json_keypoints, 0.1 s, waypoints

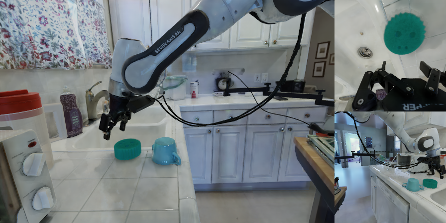R 816 106 71, 31 -2 -95, 4 100 -1, 88. Camera 425 588 305, 33 -91 -25, -94 -33 -4
{"arm": {"points": [779.2, 108.3, 185.0, 814.0, 52.0, 71.4, 818.3, 159.4, 70.4]}}

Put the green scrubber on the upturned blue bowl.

{"arm": {"points": [776.5, 107.8, 184.9, 811.2, 52.0, 71.1, 815.5, 158.9, 70.4]}}
